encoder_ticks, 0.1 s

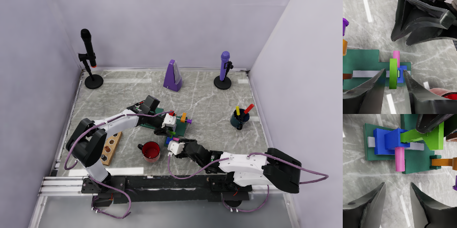R joints 65 68 18 13 20 -34, 193 -79 72, 64 54 -55, 74 -24 63, 40. L joints -38 98 62 -22 53 51, 233 -15 123, -22 -83 -50, -97 26 0, 29. Camera -165 17 978, 51 -4 -86, -2 -100 3
2782,2826,2250,2198,2274,1659,40,1615,3163,2753,1795,2649,2625,29

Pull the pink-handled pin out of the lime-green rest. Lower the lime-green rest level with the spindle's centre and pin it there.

2785,2832,2276,2186,2255,1640,40,1615,3163,2753,1795,2649,2625,30
